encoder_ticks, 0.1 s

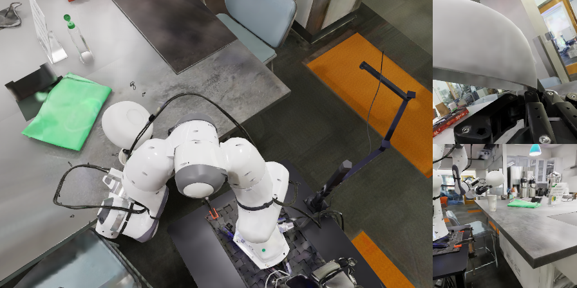R joints 38 22 26 -131 -77 58 -1, 399 196 229, 58 -78 23, -66 -62 -43, 5. Camera -211 289 1305, 39 -23 -89, -52 -85 -1
2480,2301,2346,563,1172,2707,2036,5

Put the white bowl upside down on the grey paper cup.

2512,2321,2347,506,1123,2662,1951,0
